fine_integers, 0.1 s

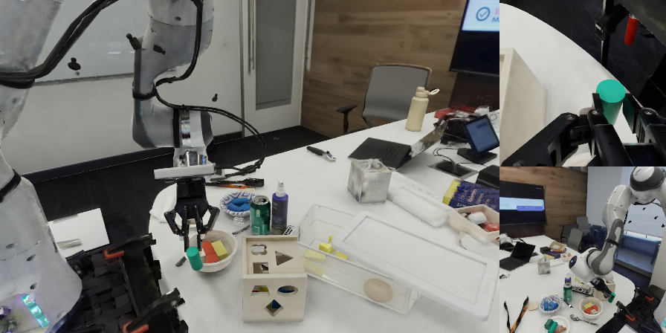R 304 37 153, -29 -64 -71, -86 51 -11, 27. Camera 131 -511 636, 46 77 -44, 86 -52 -1
30411,3739,15330,11655,-21579,6191,2661

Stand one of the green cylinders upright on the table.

29599,290,13286,10459,-19945,5708,0
